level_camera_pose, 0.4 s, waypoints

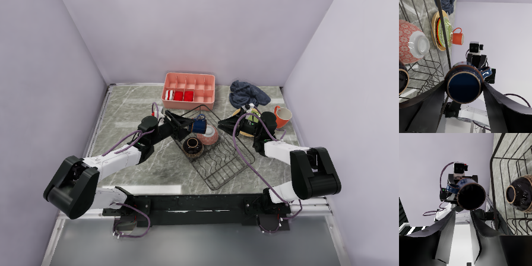R 107 635 430, -90 3 43, 2 100 -3, 26. L -29 644 424, 74 18 65, 14 -98 12, 66. Camera 857, 2 86 51, 100 -2 0
R527659357410503543502600497026 L493661356574518565514402512066

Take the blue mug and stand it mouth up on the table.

R526658357409501542501600498028 L493650356577502564500400502025
